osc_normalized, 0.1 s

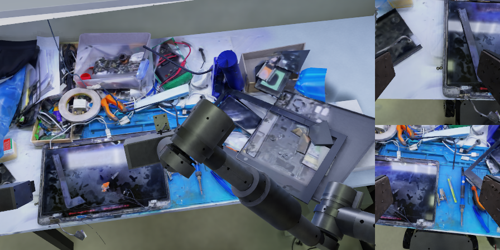R 402 64 240, 57 6 -82, 10 -99 0, 78. L 377 427 122, 50 -1 -87, 3 -100 4, 78. Camera 39 61 912, 50 -7 -86, -14 -99 0

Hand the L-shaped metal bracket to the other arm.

[0.000, 0.000, 0.000, 0.000, 0.000, 0.000, -1.00, 0.067, -0.075, -0.112, -0.022, 0.105, 0.029, -1.00]
